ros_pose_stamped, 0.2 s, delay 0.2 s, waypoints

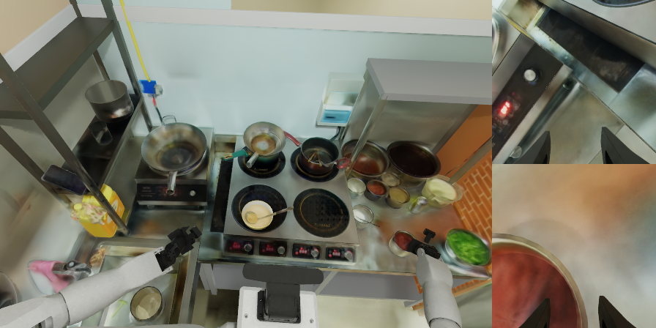R 562 -779 -85, 56 -30 -78, -46 -89 0, 34. L 450 341 134, 81 -20 -55, -53 -64 -56, 36. Camera -42 76 1209, 64 3 -77, 7 -100 2
right_pose: {position: {x: 0.5619, y: -0.7785, z: -0.0847}, orientation: {x: 0.915, y: -0.225, z: 0.324, w: 0.082}}
right_gripper: {position: 0.0345}
left_pose: {position: {x: 0.4497, y: 0.3408, z: 0.1340}, orientation: {x: -0.779, y: 0.410, z: -0.461, w: 0.115}}
left_gripper: {position: 0.0356}

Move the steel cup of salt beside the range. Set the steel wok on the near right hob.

right_pose: {position: {x: 0.5833, y: -0.7490, z: -0.0316}, orientation: {x: 0.929, y: -0.174, z: 0.321, w: 0.067}}
right_gripper: {position: 0.0364}
left_pose: {position: {x: 0.5106, y: 0.2853, z: 0.1552}, orientation: {x: -0.717, y: 0.480, z: -0.482, w: 0.152}}
left_gripper: {position: 0.0359}
